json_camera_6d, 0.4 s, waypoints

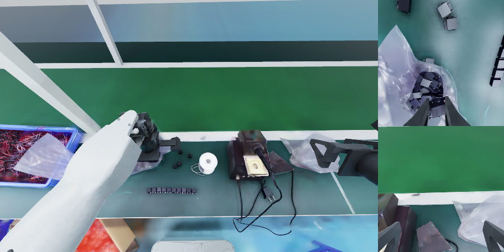R 382 46 384, 1 -39 92, 100 2 0, 89. L -132 111 538, 0 54 84, 5 84 -54, 17. Camera 605, 0 -54 -84
{"right": {"position": [0.382, 0.046, 0.384], "rotation": [0.016, -0.919, -0.394, 1.000, 0.018, -0.001], "gripper": 0.089}, "left": {"position": [-0.132, 0.111, 0.538], "rotation": [0.999, -0.042, 0.022, 0.047, 0.838, -0.543], "gripper": 0.017}}

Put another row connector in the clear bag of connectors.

{"right": {"position": [0.380, 0.046, 0.384], "rotation": [0.011, -0.918, -0.395, 1.000, 0.016, -0.010], "gripper": 0.090}, "left": {"position": [-0.151, 0.117, 0.577], "rotation": [0.999, -0.039, 0.027, 0.048, 0.840, -0.540], "gripper": 0.000}}
